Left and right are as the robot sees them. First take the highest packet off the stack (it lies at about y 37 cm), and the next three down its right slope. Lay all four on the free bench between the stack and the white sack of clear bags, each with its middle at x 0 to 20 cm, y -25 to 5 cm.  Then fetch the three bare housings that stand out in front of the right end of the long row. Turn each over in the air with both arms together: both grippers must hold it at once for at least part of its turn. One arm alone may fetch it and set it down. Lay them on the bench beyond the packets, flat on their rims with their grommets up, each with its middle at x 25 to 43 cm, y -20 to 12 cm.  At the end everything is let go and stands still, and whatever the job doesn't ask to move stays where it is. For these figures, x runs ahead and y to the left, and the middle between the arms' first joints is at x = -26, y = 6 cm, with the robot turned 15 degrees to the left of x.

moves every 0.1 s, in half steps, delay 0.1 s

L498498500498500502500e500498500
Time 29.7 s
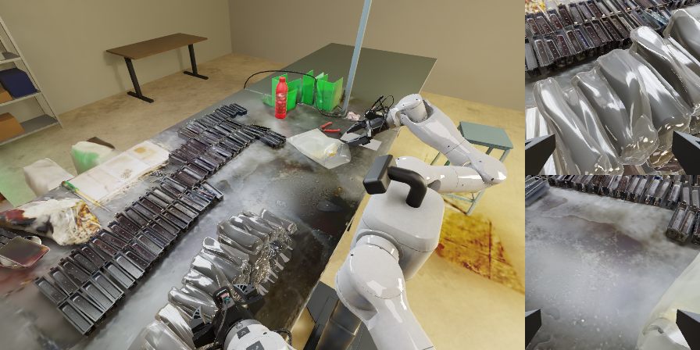C540 R593649486422559520524499597089e688641417 L476648317458560568584499554090e574637250

L495492495495502507500e500490500
L487486492487504516500e502478500
L482478487480506521500e502466500
L478470486473508528500e502456500
L475462490468512533500e500448502
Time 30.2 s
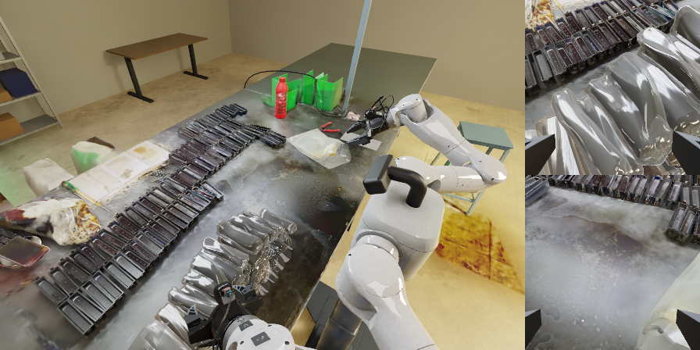C540 R593649486422559520524499597089e688641417 L473643315451561562585519548090e574632250

L476458498463518536500e499440506
L477454506457524537500e495430507
L479452515451528538500e490424512
L485454530446536539500e485422516
L490460547444544539500e480420521
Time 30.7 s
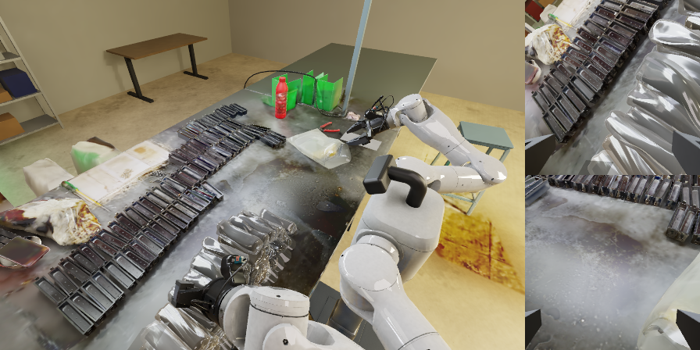C540 R593649486422559520524499597089e688641417 L467631318442563551578562511090e572616253

L496466558443550534500e475420524
L504476570439554532500e468420529
L511490577438558529500e463422534
L520504583439562524500e459426537
L526516584440566520500e454430541
